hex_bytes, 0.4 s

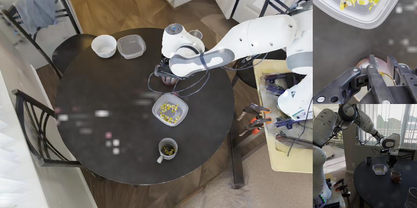R 57 918 625, -3 100 -2, -99 -3 17, 24. Camera 1053, -1 89 46, 100 1 0

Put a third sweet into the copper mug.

A467F582A7D57F3957BA3
